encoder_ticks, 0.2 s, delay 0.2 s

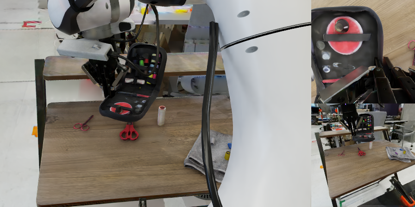R joints 21 36 0 -90 -8 121 55, 636 221 162, -5 -14 -99, 49 86 -14, 10. Camera -254 204 704, 83 -10 -54, -9 -99 5
2288,2460,2049,1021,1957,3424,2673,10

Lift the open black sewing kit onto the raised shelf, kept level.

2249,2467,2086,1074,1920,3396,2413,0
